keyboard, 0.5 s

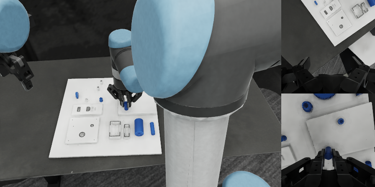R -54 670 568, 0 100 0, 98 0 -22, 15. L -312 405 420, 0 100 2, 84 1 -54, 85. Camera 726, 0 74 68, 100 0 0

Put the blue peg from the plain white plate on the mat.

R> r11 x15
